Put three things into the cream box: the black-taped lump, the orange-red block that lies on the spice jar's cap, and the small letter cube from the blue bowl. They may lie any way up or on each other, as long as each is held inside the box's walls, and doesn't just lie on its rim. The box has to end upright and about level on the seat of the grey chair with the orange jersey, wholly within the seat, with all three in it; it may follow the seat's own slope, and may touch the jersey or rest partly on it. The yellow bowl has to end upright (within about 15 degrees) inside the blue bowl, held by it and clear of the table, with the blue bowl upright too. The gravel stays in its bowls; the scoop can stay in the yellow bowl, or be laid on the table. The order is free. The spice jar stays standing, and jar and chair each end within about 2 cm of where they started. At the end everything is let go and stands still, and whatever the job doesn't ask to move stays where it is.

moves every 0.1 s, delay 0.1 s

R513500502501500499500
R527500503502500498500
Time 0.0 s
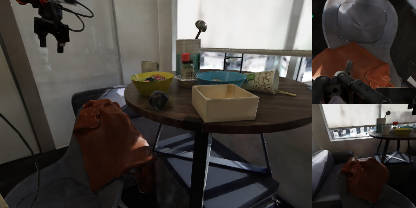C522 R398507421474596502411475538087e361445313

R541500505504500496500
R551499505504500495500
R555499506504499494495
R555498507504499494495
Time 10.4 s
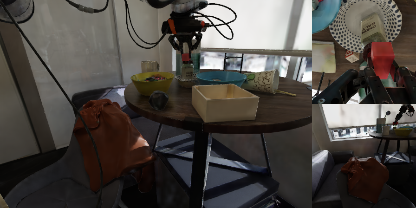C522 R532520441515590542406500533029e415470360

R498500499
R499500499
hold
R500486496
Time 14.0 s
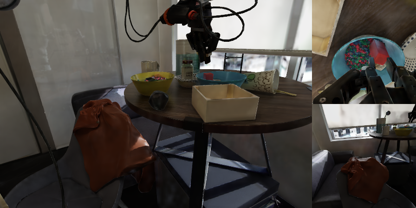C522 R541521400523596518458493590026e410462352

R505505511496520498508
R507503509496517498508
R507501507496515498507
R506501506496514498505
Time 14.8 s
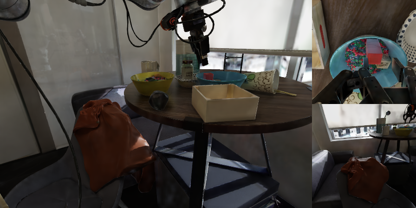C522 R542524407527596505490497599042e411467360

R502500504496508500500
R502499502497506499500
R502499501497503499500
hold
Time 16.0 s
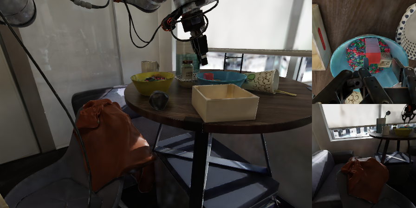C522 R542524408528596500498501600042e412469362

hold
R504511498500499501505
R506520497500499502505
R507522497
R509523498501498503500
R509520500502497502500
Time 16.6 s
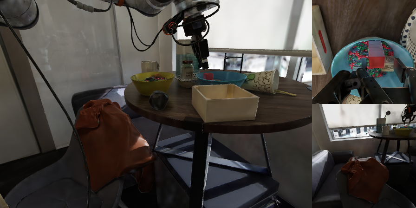C522 R543528407526597498499503600047e414471363

R509517502503497502500
R508514505504496502500
R507511506504496502500
R506510506504496502500
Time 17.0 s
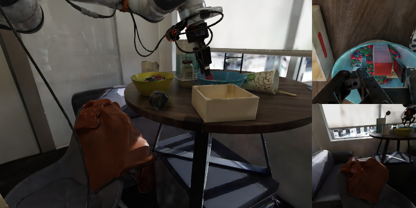C522 R544534405524597496499504600047e416473364

R506509506504496502500
R505509506504496502500
R504507506504496501500
R504506506504497501500
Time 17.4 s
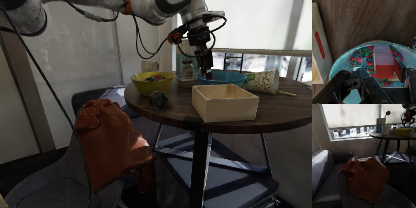C522 R546536405523597496498504600047e417475364

R503503507504497501500
R503502507505497501500
R503501507505497501500
R502501506505497501500
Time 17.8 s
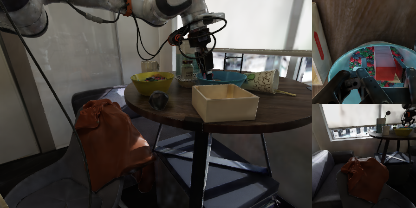C522 R546537405523597496498505600047e418476364

R502500506504497501500
R502500506504497501500
R502500505503497501500
R502501503
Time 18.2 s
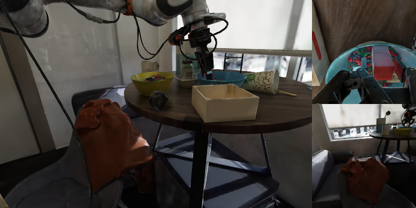C522 R546537406523597499497502600047e418476364

R501501501
hold
hold
hold
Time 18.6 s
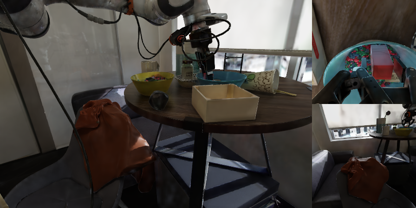C522 R547538407522598500495501600047e419476363

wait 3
R499500500500501500460
R499500500500501500460
R499500500500501500460
R499500500500501500466
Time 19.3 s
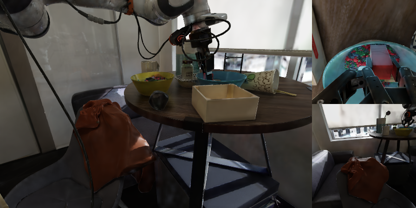C522 R547538407522598500495501600031e419476363

R499500500500501500470
R499500500500501500470
R499500500500501500470
hold
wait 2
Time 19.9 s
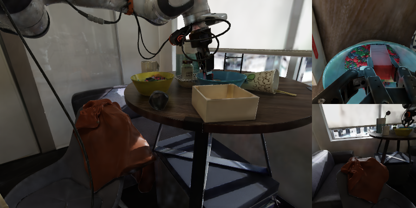C522 R547538407522598500495501600029e419476363

hold
R500485499501500498490
R500469499501500497490
R500447497503500494490
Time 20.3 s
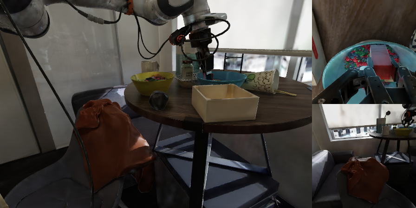C522 R547537407523597500496500600029e419476363

R499430494504500493490
R498441478502495496490
R499458464500490499490
R501479453498487501490
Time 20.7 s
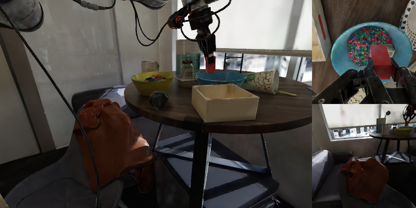C522 R548520405529596504495497600029e417472360

R504494447498485502490
R503501447498484503490
R500503450499483504490
R498501454500483504490
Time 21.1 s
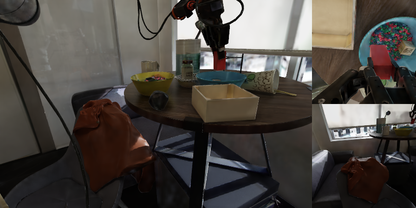C522 R551517389527596504483501599029e417469355

R497499456500483504490
R496503458500483503490
R497509460501482503490
R495521472501486502490
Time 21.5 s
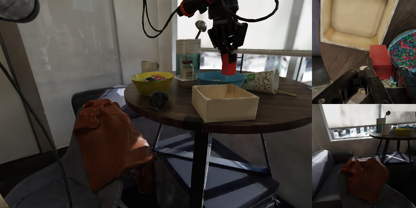C522 R552518375523597505470502595029e419468350

R494531482502491502490
R494525494502494501490
R495525501502495499490
R496522503502496498490
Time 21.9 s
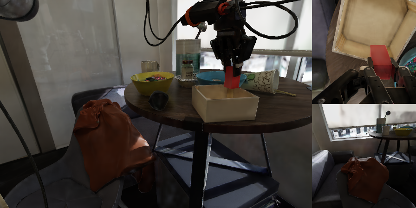C522 R552526368520598506464502593029e420468348

R497521502502496498490
R496519502502497498490
R496516501502497498490
R496512502502497498490
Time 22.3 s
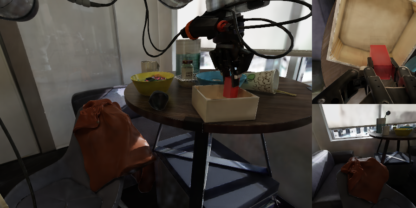C522 R552534368520598506463502593029e419468348

R496509502502496498490
R497505502502496498490
R497505502502497498490
R497505501502497498490
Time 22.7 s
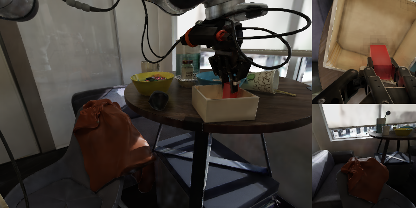C522 R552538368519598506463501593029e419468348

R497506502502497498490
R497504502502497498490
R498502502502497498490
R498499502502497498490
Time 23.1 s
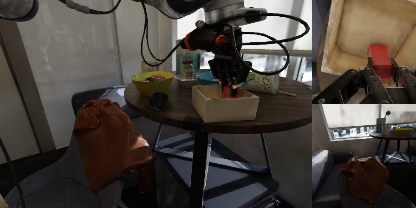C522 R552540368519598506463501593029e419468348

R498498502502497498490
R498498502502497498490
R498498502502497498490
R498498501502497498490
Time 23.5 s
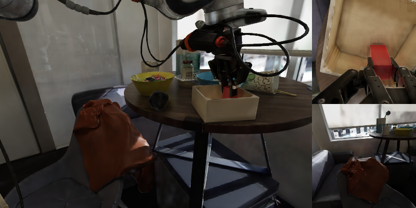C522 R552540368520598507463501593029e419468348

R497497500
R498498499
R499499499
hold
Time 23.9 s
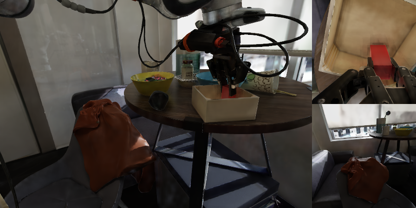C522 R551539369521597509460500592029e418466348

hold
R502501500
hold
hold
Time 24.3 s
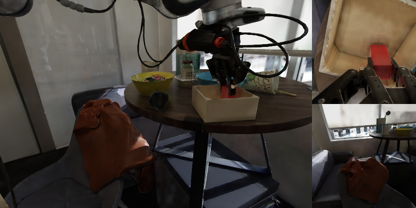C522 R551539369521597509460500592029e417466347

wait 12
R502500500499500500514
R501500499499500500512
R501500499499500500512
R500500499499500501506
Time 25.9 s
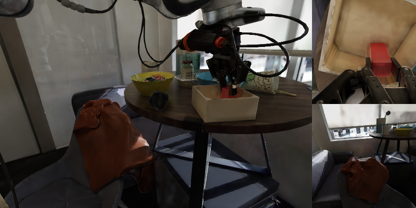C522 R551539369521597509460500592038e418466347

hold
R499501498
R498501499
R497500499
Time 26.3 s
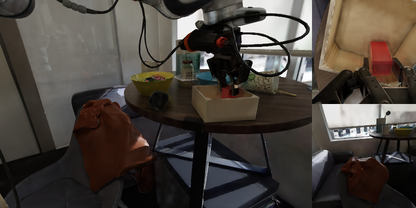C522 R552539369522597509460500592041e418467348

R497500499
R498499499
hold
R499484499
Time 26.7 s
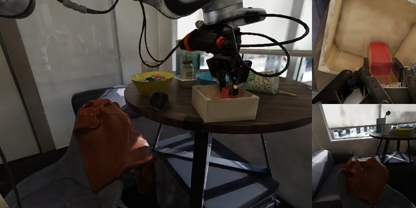C522 R551540369521597509460500592041e418467348

R499469499
R501456505501498498500
R501449510502495497500
R501461518504488496500
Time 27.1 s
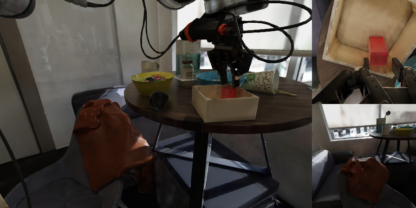C522 R552532370521597509459500591041e418467347

R501476524505481494500
R501491530507476493500
R502500535509474492500
R504503537510473491500
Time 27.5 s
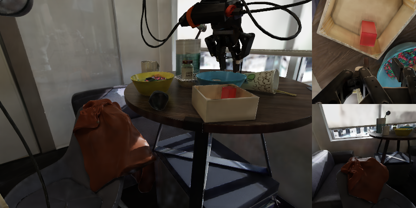C522 R553524376524596516444500583041e418466346

R504504537510473491500
R505505536510473490500
R506506536510473490500
R507506537509473490500
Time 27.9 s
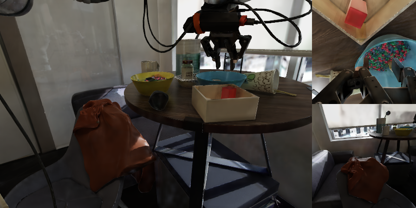C522 R554525387524592531424498565041e420467345

R508505537509473489500
R510503538509474489505
R511502536509476489505
R510501528508482491500
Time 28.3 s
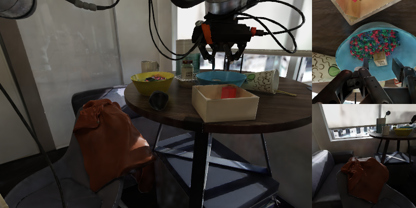C522 R554527397520587544409500542044e422470345

R509501524507484493500
R508500521506485494500
R506499520506486495500
R506499518505488495500
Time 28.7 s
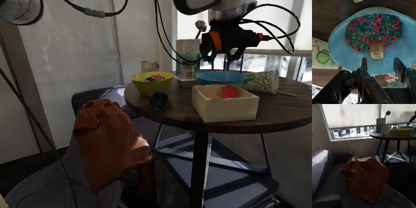C522 R556528403518584551404504527046e426473344

R505499514505492496500
R504499513504493497500
R503498513504492497500
R503498514505491497500
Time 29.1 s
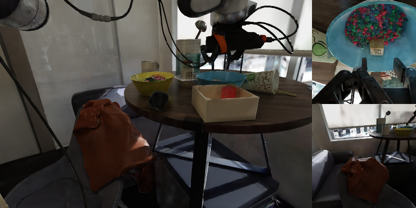C522 R557528406516582554402507519046e429477344

R503498513505492497500
R503499511504494497500
R503499509504495498500
R502498508503497498500
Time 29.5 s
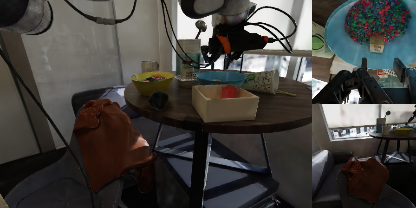C522 R557528408514581557401508513046e430479344

R501498507503497499500
R501498506503498499500
R501498505503498499500
R501498505503498499500
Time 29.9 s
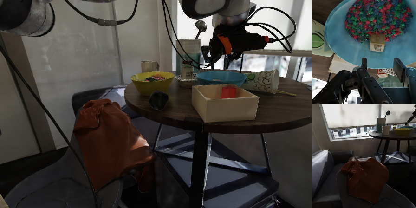C522 R557528409514581557401508512046e431480344

R500498503
R500499502
hold
hold
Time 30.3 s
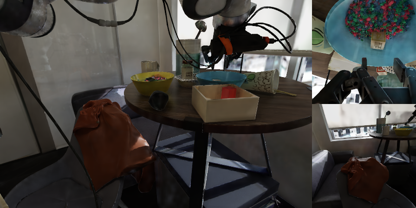C522 R558528410513579559401509511046e432481344

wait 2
R501512504500501500500
R501523508500502500500
R501522507
R502526508499503500500
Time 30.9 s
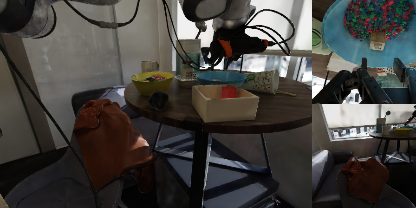C522 R558530411513579560401508511046e432481345

R501525508499503500500
R501524508499504499500
R500518506499503499500
R499515505499503499500
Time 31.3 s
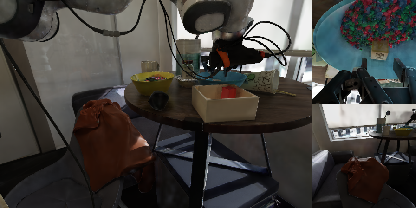C522 R558537413513579559401508512046e433483346

R499512504
R499512503
R499512503
R499511503
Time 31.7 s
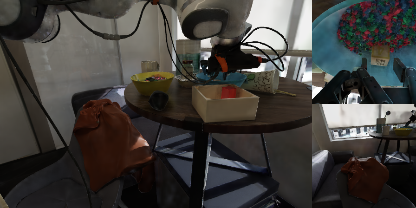C522 R558541415514579559401507513046e433484347

R499511503500502499500
R499511503
R499510502
R499507501
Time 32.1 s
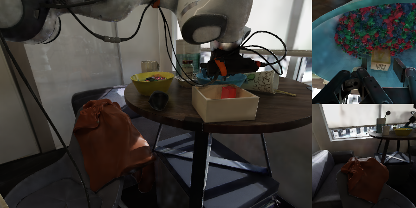C522 R558543416514579560401507513046e433484347

R499505501
R499503500
R499502500
R499502500
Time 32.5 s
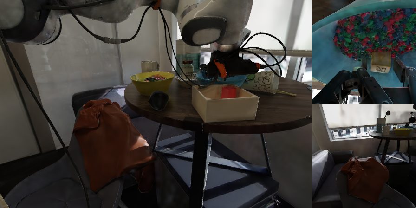C522 R559544416514579560401507514046e433485347

R498502500
R497501500
R497499499
R497497498
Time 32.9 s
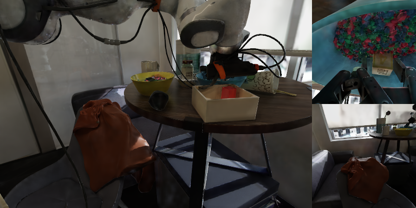C522 R559545417515579559401508515046e433485348

R497497497
R498498497
R499499498
hold
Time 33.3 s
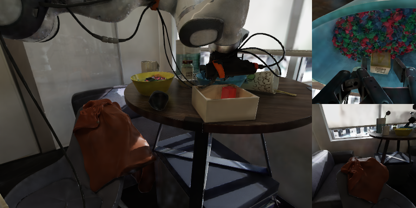C522 R558544416515579559401508515046e432483347

hold
hold
hold
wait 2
R501500500500501500460
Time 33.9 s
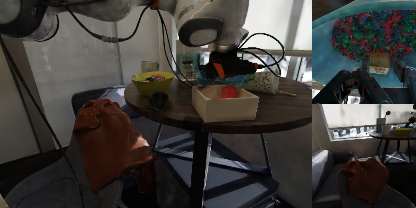C522 R558545416515579559401508515046e432483348

R501500500500501500460
R501500500500501500460
R500500501500501500467
R500500501500501500469
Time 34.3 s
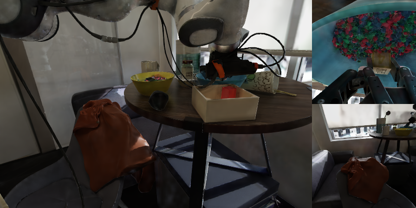C522 R558544416516579559401508515031e432483348

R500500501500500500469
R500500501500500501469
R499500500
R499500500
R499500500
R499500500
R499486498
R499471495
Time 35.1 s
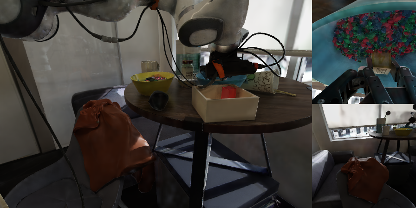C522 R558544416516579559402509515031e432483347

R497450486500501500490
R495435477
R491444466499509502490
R487459459498516505490
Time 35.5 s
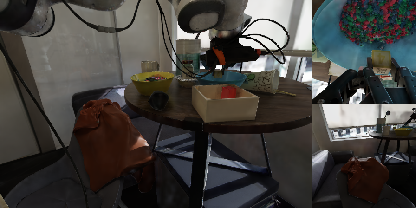C522 R558532413518578560402509517031e430479346

R481480453497521508490
R476495451497523509490
R474501451496524508490
R472502451496524508490
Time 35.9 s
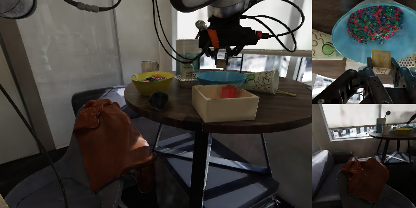C522 R556523401524580556407502537031e422469343

R471500451496524508490
R471498452497524507490
R471496452497525507490
R472496452497524507490
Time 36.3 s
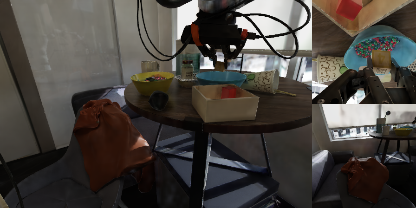C522 R550522386529583548419495559031e412460339

R473499456497524507490
R476502460497524506490
R481513469497518504490
R485522477497512502490
